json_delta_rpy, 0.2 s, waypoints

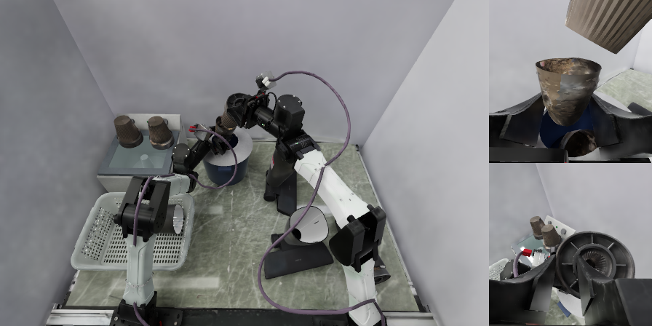R 524 87 405, 64 77 8, 77 -62 -16, 31. L 594 138 233, 75 -59 31, -59 -80 -9, 63. Camera -60 33 867, 63 2 -78, 6 -100 2

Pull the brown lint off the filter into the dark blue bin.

{"right": {"position": {"x": -0.7, "y": 0.4, "z": -1.4}, "rotation": {"roll": -0.3, "pitch": 0.2, "yaw": 0.1}, "grip": 0.00}, "left": {"position": {"x": -2.1, "y": 4.4, "z": -7.8}, "rotation": {"roll": -3.9, "pitch": 2.6, "yaw": -0.9}, "grip": 0.40}}
